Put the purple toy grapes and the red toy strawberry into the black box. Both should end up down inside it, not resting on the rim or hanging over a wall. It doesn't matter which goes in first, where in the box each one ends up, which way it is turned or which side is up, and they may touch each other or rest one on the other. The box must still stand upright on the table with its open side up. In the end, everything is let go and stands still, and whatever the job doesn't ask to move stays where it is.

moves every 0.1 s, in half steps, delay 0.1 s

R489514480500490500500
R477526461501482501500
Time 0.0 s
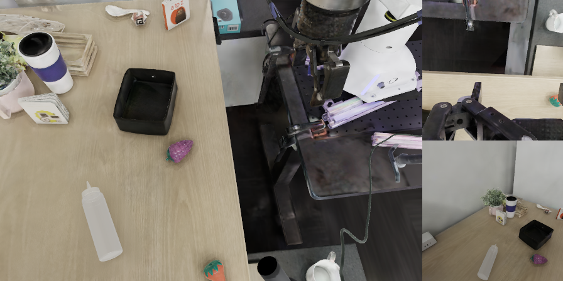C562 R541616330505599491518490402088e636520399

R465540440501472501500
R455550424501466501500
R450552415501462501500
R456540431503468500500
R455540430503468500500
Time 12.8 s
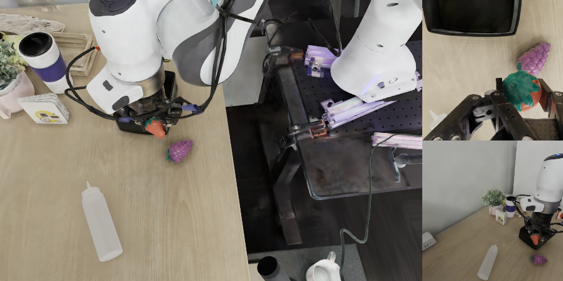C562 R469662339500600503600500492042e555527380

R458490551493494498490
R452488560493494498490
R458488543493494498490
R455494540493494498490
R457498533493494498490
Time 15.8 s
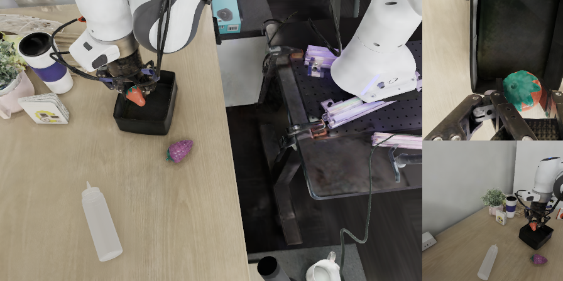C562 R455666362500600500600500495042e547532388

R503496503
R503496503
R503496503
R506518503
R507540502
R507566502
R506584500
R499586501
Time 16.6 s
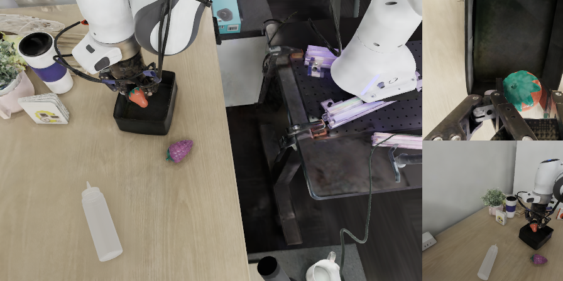C562 R457671362502600499600498495042e546533388

R494582503
R491570503
R490558501503500506490
R487548501503500506490
R486538500504500507490
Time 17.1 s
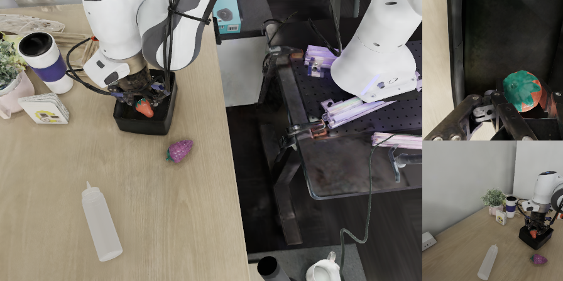C562 R458681363503600498600497495042e541538389

R486536500506498506490
R486534500506500506490
R484536498506500506490
R483536500504500507490
R483534500504500507490
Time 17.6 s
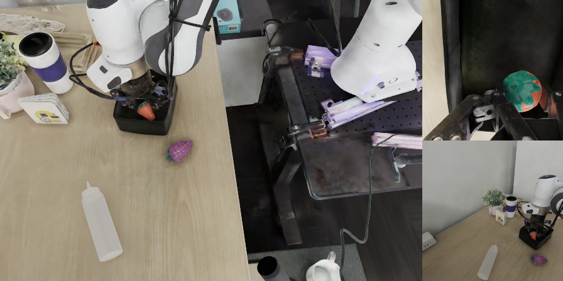C562 R458685363503600498600497495042e539540389

R484528501504500504490
R486524500504500504490
R486518500506500506490
R486518500506500506490
R486516500506500506490
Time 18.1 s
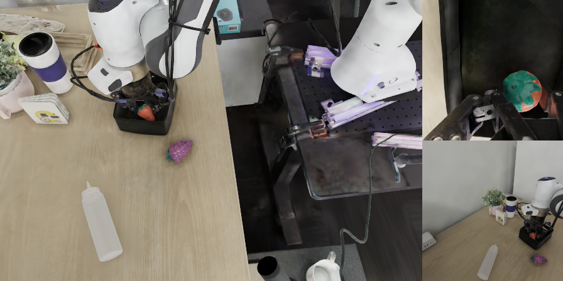C562 R458686363503600498600497495042e538541389

R486516500504502504490
R489516500
R493512498
R494508500
hold
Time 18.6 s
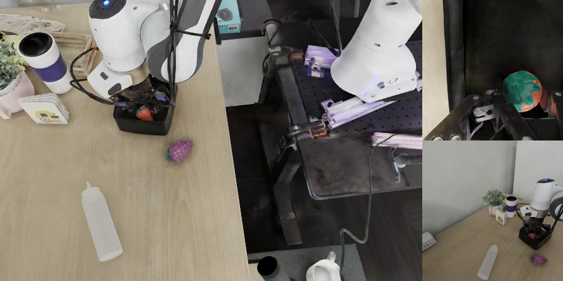C562 R456688363501600500600499495042e537542388

hold
R501496501
R503496500
R503496500
R503496500
R503496500
R503496500
R503496500
R503496500
R503496500500500500515
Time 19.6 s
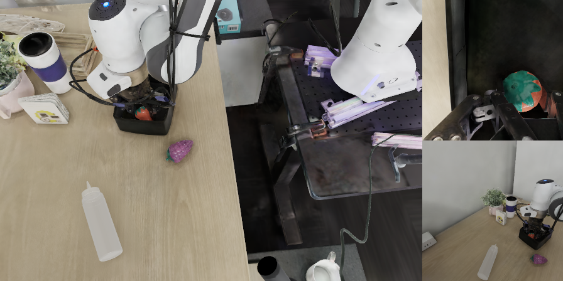C562 R456688363500600500600500495042e537543388

R503496500500500500515
R503496500500500500515
R503498500500500500509
R504498502
R506498500
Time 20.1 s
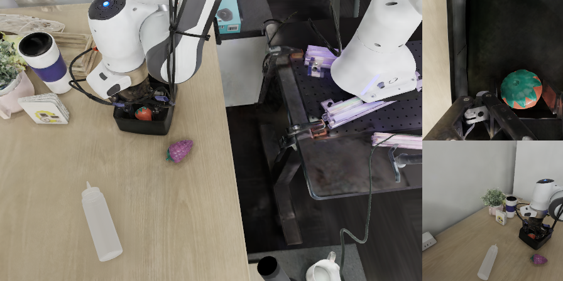C562 R456688363500600500600500495057e537542388

R506500500
R506500500
R506500500
R506500500
hold
R500476500
R500452500
R500414500500504500500
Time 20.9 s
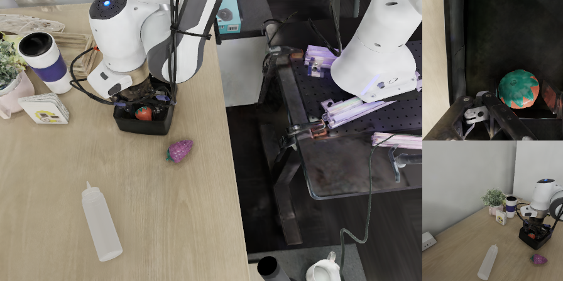C562 R456687363500600500600500495057e539540387

R503386500500508500500
R514376489500522503500
R527378479501536504500
R550406460503544506531
R566434442503546506531
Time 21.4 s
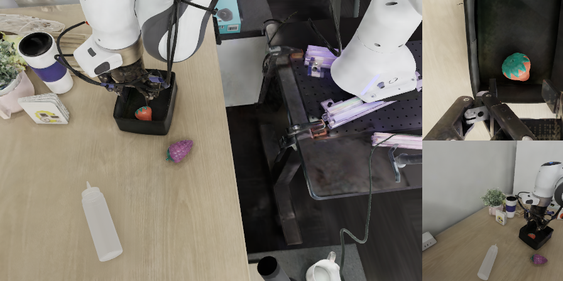C562 R456666361496600502598504481060e548531386

R562462446501538504528
R564480445503538506518
R559492446503540509508
R546498456503534509500
R548502452503534509500
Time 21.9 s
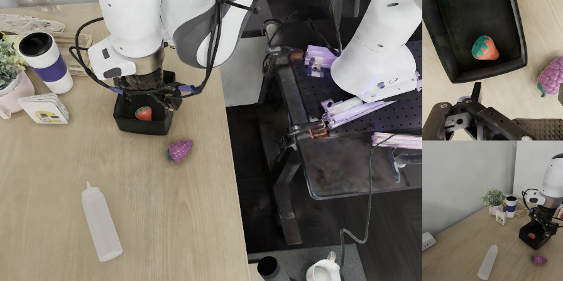C562 R467662350494600505591507460088e557525381

R549504447504536510500
R538502456504532510500
R535510456504530510500
R529514461503528509500
R525518468503526509500
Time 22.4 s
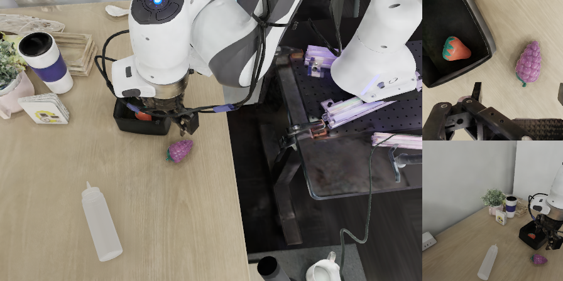C562 R477663341492599509581512442088e562523377

R519518471501522507500
R510514479501516507500
R502516484500514506500
R496518490500512506500
R493522493500510506500
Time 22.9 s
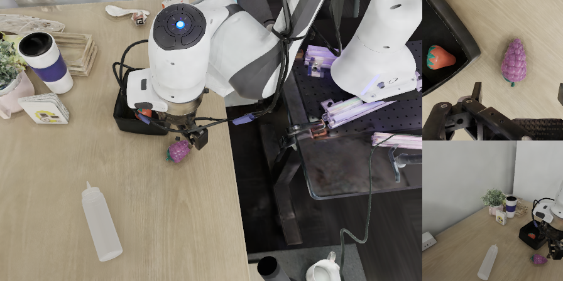C562 R482665336490599511571515432088e563523374

R493524493501510504500
R492528491501508504500
R492530488500508503500
R489526488500506503500
R489522491
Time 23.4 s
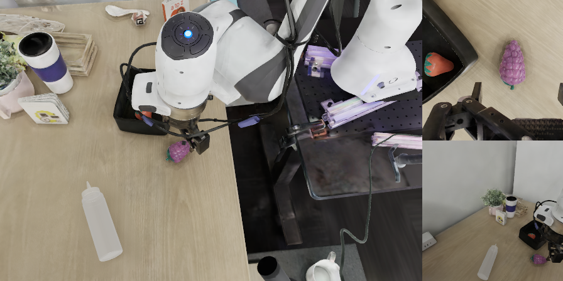C562 R483668336489599513567517427088e562523373

R486516494
R483514494
R483512494
R485512493
R486512494
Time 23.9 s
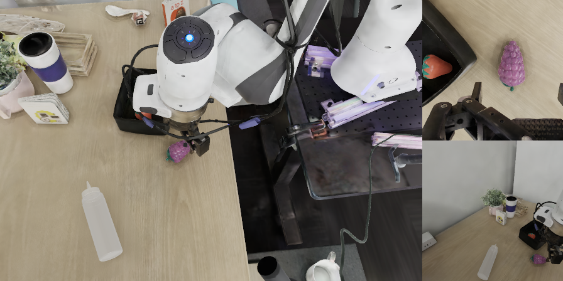C562 R483669336489599513566517427088e561524372

R487508493
R489504494
R492502497
R496500498
hold
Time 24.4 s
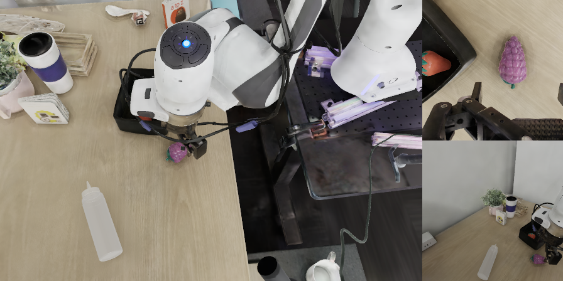C562 R481670335488599513566517427088e560525371

hold
R503498503
R503498503
R503498503
R503498503
R503498503
R503498503
R503498503
R500518503500500500478
R497540503500500500478
R496564504500500500482
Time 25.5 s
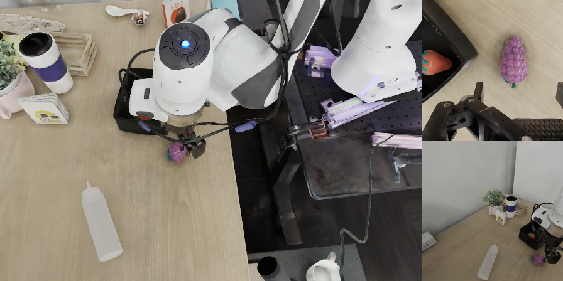C562 R481671335488598513566518427074e559526370

R493578501500500500492
R490576498
R487568495
R483556494
R483546494
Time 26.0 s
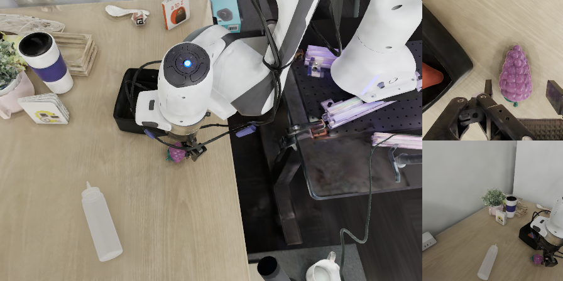C562 R481682337489598514566518427066e553530368

R483538494
R486530494
R487526493
R489526494
R489526494
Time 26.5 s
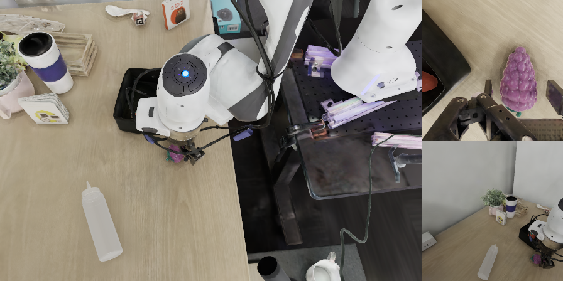C562 R480687337489598514566518427066e549534366

R489526494
R489522494
R490518493
R490512493
R492508494
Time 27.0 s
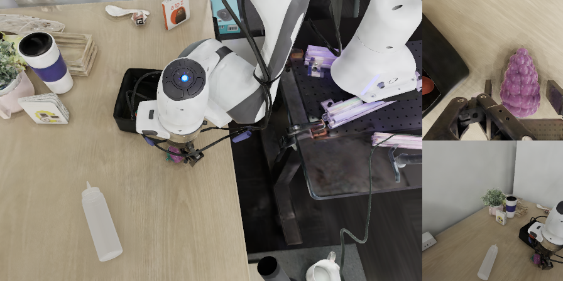C562 R480690337489598514566518427066e548536365

R493506493
R493506493
R494506494
R496506496
R497504497
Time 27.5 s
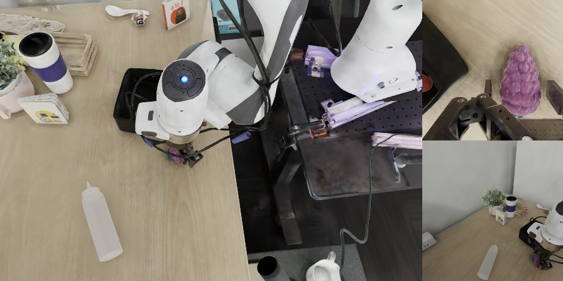C562 R479691337488598513566518427066e547537365

hold
hold
hold
hold
R501498501500500500460
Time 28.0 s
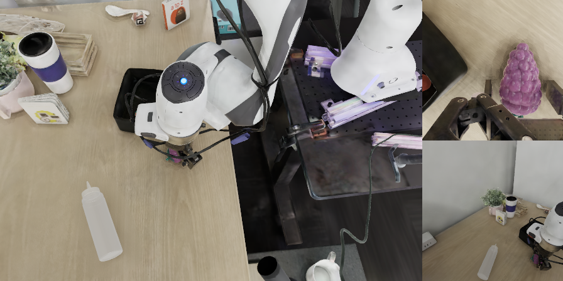C562 R479691336488598513566518427066e547537364

R501498501500500500460
R501498501500500500460
R501498501500500500460
R501498501500500500460
R501498501500500500460
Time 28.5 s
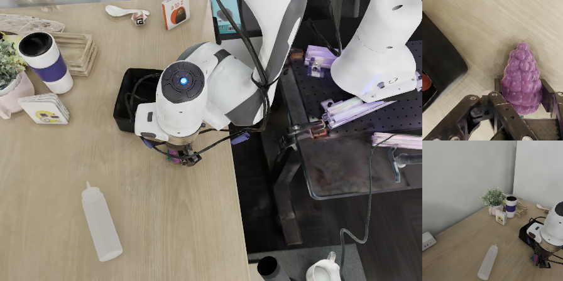C562 R479691336488598513566518427046e547537365

R501498501500500500460
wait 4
R506474497
R509448495
R514410489
R523378486
R528358495499500493490
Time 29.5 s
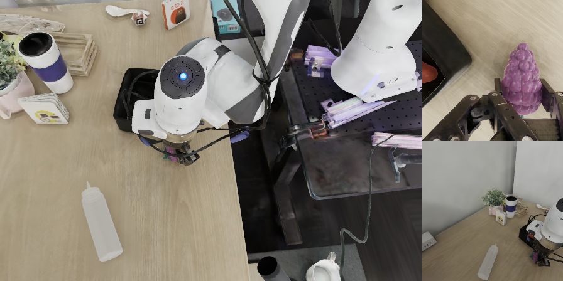C562 R477686335486598513566519427046e550534366

R530350508495500489490
R515378541493498487490
R498410571493496487490
R489440587493496487490
R482470592493496487490
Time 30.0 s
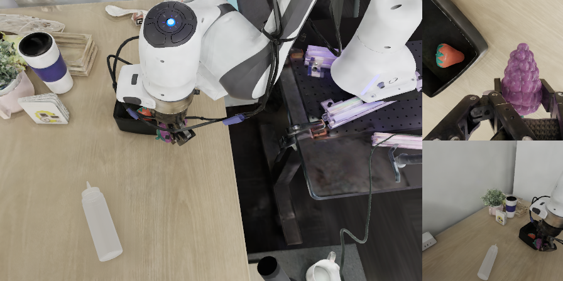C562 R476663338489599511565516426046e562523374

R478486587492496488490
R475494581492496488490
R482496559492494488490
R476496556492494488490
R470496559492494488490
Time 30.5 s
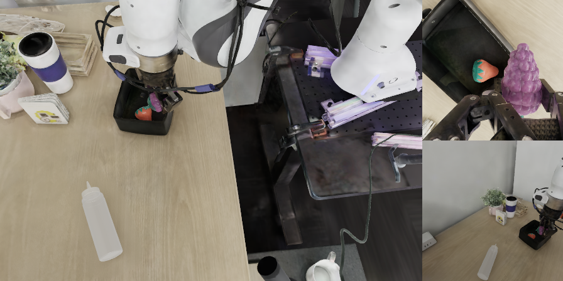C562 R470661357492599508565511425046e562522380

R460498566490496490490
R465502553492496491490
R463510554490496490490
R465514547490494490490
R465516544490494490490
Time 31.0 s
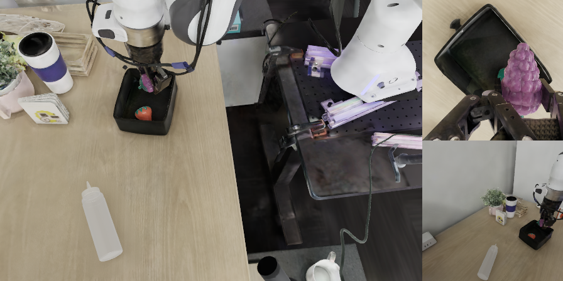C562 R464660369495600505565507425046e559523384

R468516539492494491490
R472514532492496491490
R480512516492496491490
R484514510492496491490
R487518504493496493490
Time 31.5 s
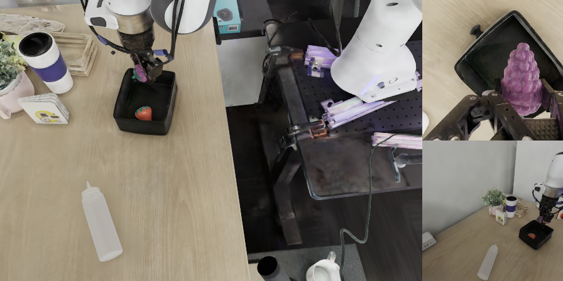C562 R460661376497600504566505425046e556525387

R489520503493496493490
R490522504493496493490
R489520505492496494490
R489520505492496494490
R487518504492496494490
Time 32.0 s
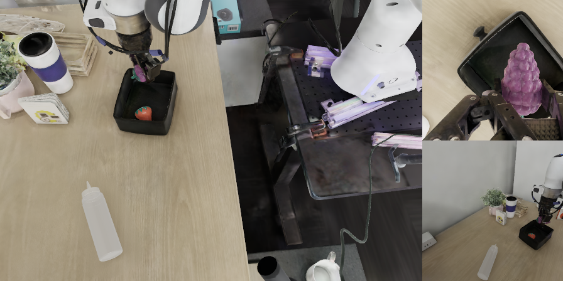C562 R459664378498600503566504425046e553527387

R489514500493496496490
R492510497493494496490
R493506493493494496490
R494504494493496496490
R496504493493496496490
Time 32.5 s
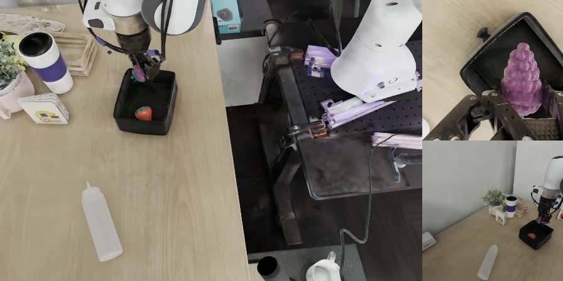C562 R458665379498600503566503425046e552528388

R496504493493496496490
R497504494494496497490
R497504494
R499502496
R502500496
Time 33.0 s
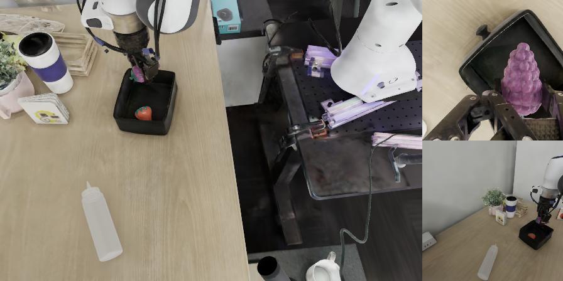C562 R457666379500600500567500426046e551528388

hold
hold
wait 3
R503520500
R504540499
R504566499
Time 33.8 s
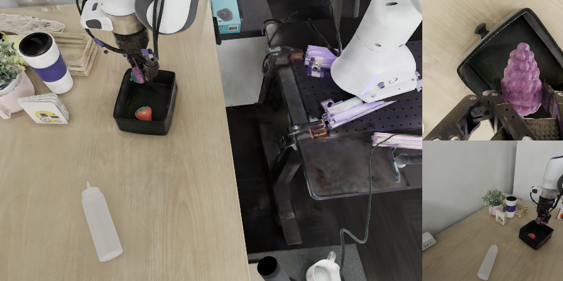C562 R458666378500600500568500426046e550529388

R500580500
R497578500
R496570501
R491556503
R487544504
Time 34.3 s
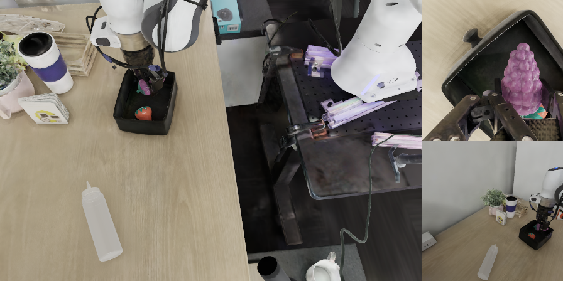C562 R460679377502600499567498426046e544534388

R486536505
R486528505
R487524507
R487524507
R488524508
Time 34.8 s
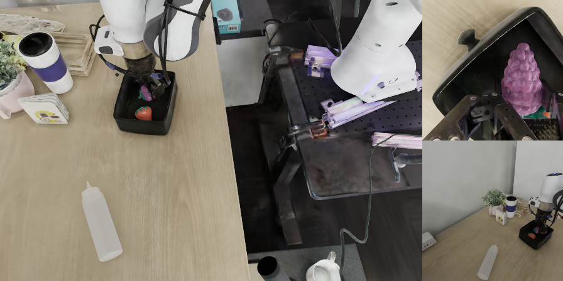C562 R459684377502600498567497426046e541537388

R490526507
R490522507
R490516507
R488510508504498504490
R488508508504498504490
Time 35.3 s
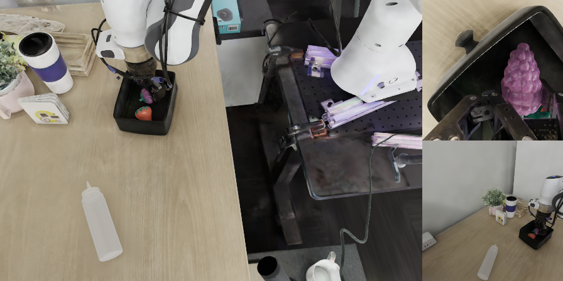C562 R459687377502600498567497426046e540539388

R488506508504498504490
R491506505
R494506503
R497504500
hold
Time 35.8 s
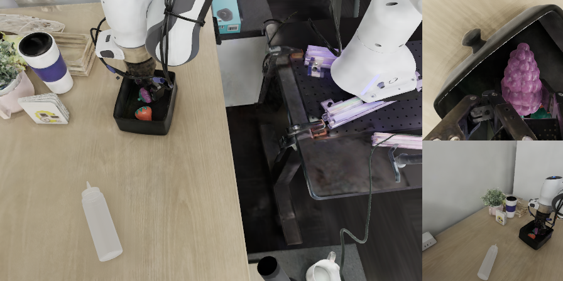C562 R458688378500600499568499427046e539539388

hold
hold
hold
hold
hold
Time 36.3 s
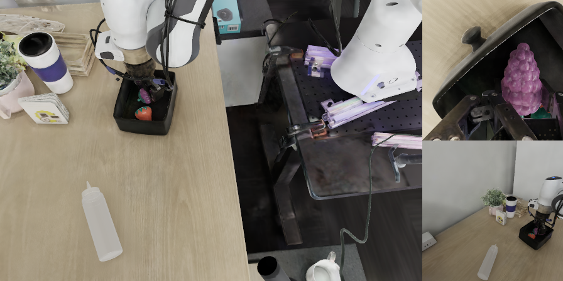C562 R458688378500600500568500427046e539540388

R503498500500502500515
R503498500500502500515
R503498500500500500515
R503498500500500500508
hold
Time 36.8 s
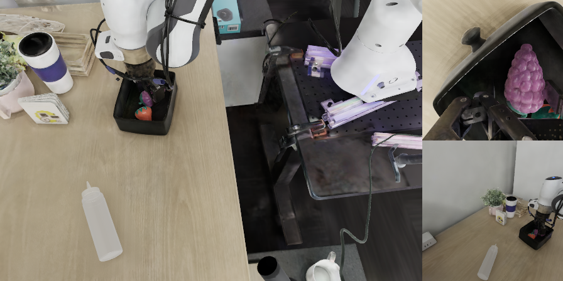C562 R458688378500600500567500426062e540539388

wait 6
R503476500
R503452500
R503410500
R508374500
R514352500
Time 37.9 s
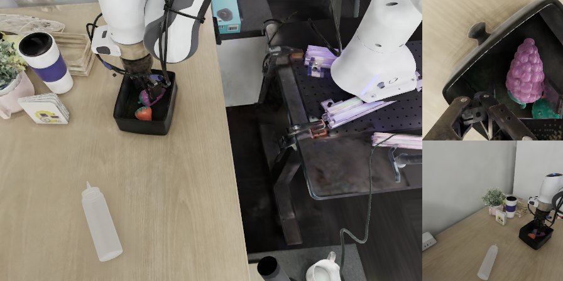C562 R456680378499600500567501426061e543536388

R520342498
R524366496499500496527
R526394495496500496527
R526440492496500496524
R523474492494500494514
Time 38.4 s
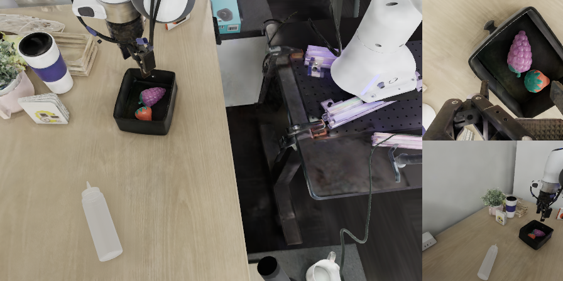C562 R455656379498600502568503426083e555526388

R520496492494500494505
R517502492494500494500
R514502492494500494500
R512500492493500496500
R507498493494500497500
